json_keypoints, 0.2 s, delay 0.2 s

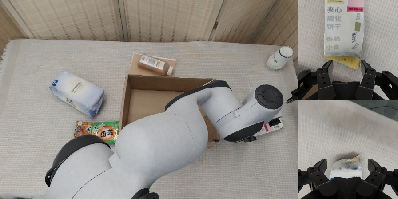R 526 -601 83, -5 17 -98, -96 -28 0, 81. L 455 -369 82, 5 -16 -99, -96 -27 0, 55. Camera 215 -27 876, 41 1 -91, 2 -100 0
{"right": {"points": [532.4, -621.0, 201.5, 574.8, -586.6, 83.4, 478.0, -614.7, 83.4]}, "left": {"points": [449.5, -349.3, 200.2, 419.4, -378.9, 81.8, 491.3, -358.6, 82.1]}}

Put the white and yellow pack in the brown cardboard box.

{"right": {"points": [523.7, -605.1, 159.8, 556.3, -576.6, 41.9, 483.4, -592.2, 41.5]}, "left": {"points": [462.1, -333.2, 159.1, 430.1, -360.9, 40.7, 503.5, -345.2, 41.0]}}
